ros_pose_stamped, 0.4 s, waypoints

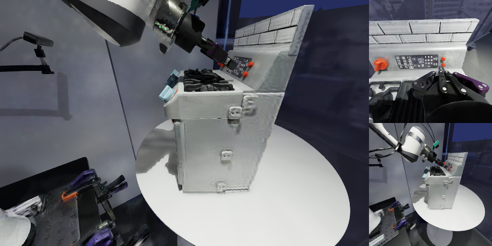R 619 -129 414, 66 -55 -51, -65 -76 -3, 0. Camera 266 -362 454, 54 69 -48, 78 -62 -2
pose: {position: {x: 0.6187, y: -0.1294, z: 0.4142}, orientation: {x: 0.813, y: -0.308, z: 0.467, w: 0.160}}
gripper: {position: 0.0001}

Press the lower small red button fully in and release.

pose: {position: {x: 0.6072, y: -0.1422, z: 0.4083}, orientation: {x: 0.823, y: -0.287, z: 0.463, w: 0.159}}
gripper: {position: 0.0005}
